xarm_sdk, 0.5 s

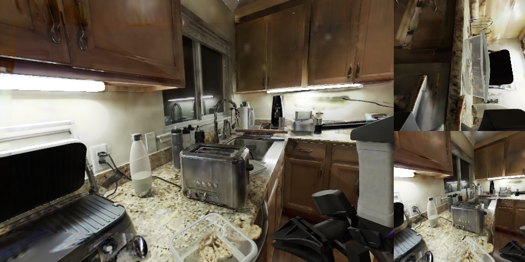R 334 -13 3, 70 68 -21, 22 7 97, 25. Camera 282 419 393, 56 -81 -18, -83 -56 -6
arm.set_servo_cartesian([334.2, -13.1, 2.8, 102.0, -5.8, 132.8])
arm.set_gripper_position(286)

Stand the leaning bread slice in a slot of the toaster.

arm.set_servo_cartesian([338.6, -12.6, 9.0, 100.7, -4.0, 134.5])
arm.set_gripper_position(305)
